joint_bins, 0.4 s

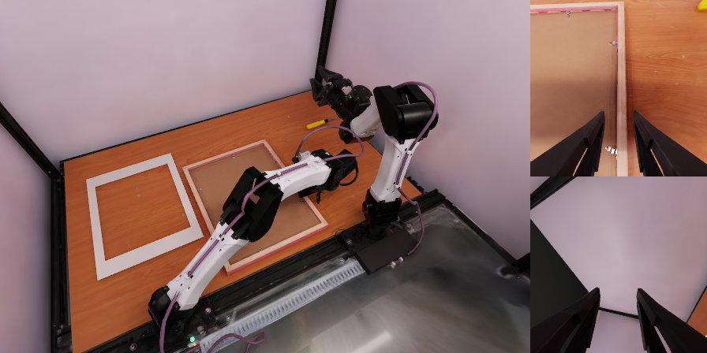R joints -14 99 38 81 -22 112, 452 -353 286, 94 15 32, 27 29 -92, 45. L joints -75 147 129 -61 -39 -72, 234 -184 54, 65 2 -76, 1 -100 -2, 35. Camera -250 178 782, 59 -29 -76, -44 -90 0

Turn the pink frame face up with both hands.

128 128 128 127 128 128 133 128 129 126 132 128 128 104
